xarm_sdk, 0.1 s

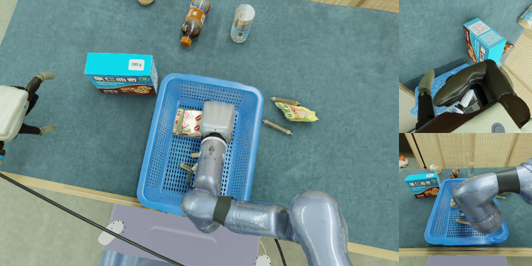R 427 14 34, -3 47 -88, 100 7 0, 72, tips -35 87 125, -47 144 136, -43 83 84, -52 90 63, -65 85 49. L 360 367 181, 46 -52 -72, 86 4 52, 106, tips 14 67 141, 28 160 148, 27 82 90, 50 87 92, 55 81 62. Camera 223 10 805, 22 2 -97, 21 -98 3
right.set_servo_cartesian([426.5, 13.6, 34.2, 179.9, -28.3, 94.1])
right.set_gripper_position(603)
right.move_thumb(-35.5, 86.8, 125.2)
right.move_index(-47.0, 144.4, 136.1)
right.move_middle(-43.1, 83.3, 83.8)
right.move_ring(-52.4, 89.7, 63.4)
right.move_little(-64.8, 85.2, 49.4)
left.set_servo_cartesian([359.7, 367.3, 180.9, 144.3, 27.6, 74.5])
left.set_gripper_position(850)
left.move_thumb(14.1, 66.6, 140.7)
left.move_index(28.4, 160.1, 148.0)
left.move_middle(27.3, 81.5, 90.2)
left.move_ring(49.9, 86.7, 91.7)
left.move_little(54.7, 80.6, 62.3)

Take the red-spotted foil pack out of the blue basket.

right.set_servo_cartesian([426.0, 13.7, 33.9, 180.0, -28.4, 94.0])
right.set_gripper_position(512)
right.move_thumb(-34.9, 88.6, 123.7)
right.move_index(-47.3, 142.0, 136.1)
